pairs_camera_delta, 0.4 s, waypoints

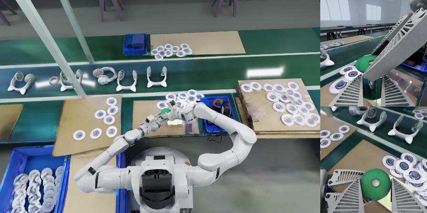R 43 45 1403, -35 0 94, 80 -52 30, 68. L 35 70 1441, 67 -39 63, 71 59 -39, 42. Camera 1414, -3 -53 -85

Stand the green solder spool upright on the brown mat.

R: grip=-3 | L: position x=+4 y=-2 z=+6 rotation rx=-0.3 ry=-0.1 rz=+0.0 grip=-5
